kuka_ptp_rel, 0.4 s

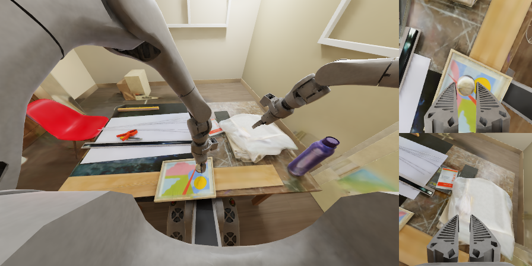R joints 45 -75 -128 -111 94 -50 -12, 425 -326 231, 43 9 -90, 47 -87 14, 35. L joints -44 -9 151 -101 -135 26 6, 229 25 75, 0 0 -100, -90 -44 0, 61. Base. Head 0 45. Camera -113 26 708, 70 0 -71, 1 -100 0

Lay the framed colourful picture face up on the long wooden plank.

R: GRIP(36.1)
L: PTP_REL {A1 3.24, A2 2.05, A3 -1.50, A4 1.34, A5 1.19, A6 1.23, A7 2.64}
L: GRIP(20.2)
